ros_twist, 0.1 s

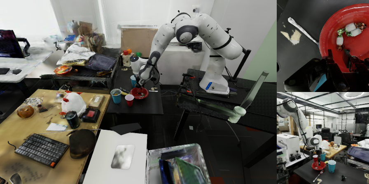R 556 63 88, -12 -23 -97, 49 83 -26, 23. Camera 201 1063 926, 28 -71 -64, -93 -37 0

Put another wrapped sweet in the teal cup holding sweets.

twist: {linear: {x: -0.022, y: 0.015, z: -0.094}, angular: {x: 0.00, y: 0.00, z: 0.00}}
gripper: {position: 0.023}
